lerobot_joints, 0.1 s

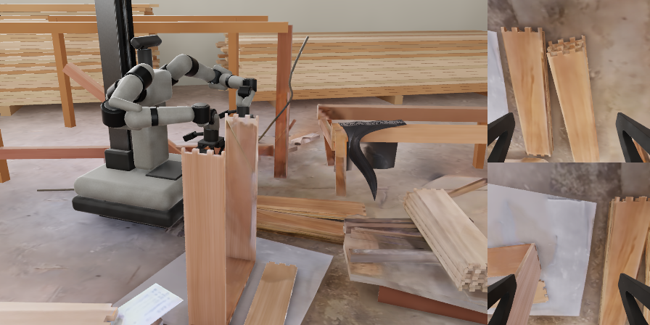R joints -34 67 -32 -125 -19 -51 -92, 354 -170 334, -4 0 -100, 2 100 0, 89. L joints -34 66 -30 -126 -20 -51 -90, 359 159 347, 1 -5 -100, -1 100 -5, 89. Camera 1016 -1583 901, -33 88 -34, 94 35 0
{"right_j1.pos": -33.7, "right_j2.pos": 66.7, "right_j3.pos": -31.7, "right_j4.pos": -124.8, "right_j5.pos": -19.0, "right_j6.pos": -50.7, "right_j7.pos": -92.3, "right_grip.pos": 99, "left_j1.pos": -34.0, "left_j2.pos": 65.6, "left_j3.pos": -30.1, "left_j4.pos": -126.3, "left_j5.pos": -19.5, "left_j6.pos": -50.6, "left_j7.pos": -90.3, "left_grip.pos": 99}

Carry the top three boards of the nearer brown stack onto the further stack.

{"right_j1.pos": -32.6, "right_j2.pos": 67.2, "right_j3.pos": -31.3, "right_j4.pos": -125.7, "right_j5.pos": -19.4, "right_j6.pos": -48.8, "right_j7.pos": -90.3, "right_grip.pos": 69, "left_j1.pos": -33.7, "left_j2.pos": 65.3, "left_j3.pos": -30.2, "left_j4.pos": -126.2, "left_j5.pos": -20.0, "left_j6.pos": -50.5, "left_j7.pos": -90.2, "left_grip.pos": 55}
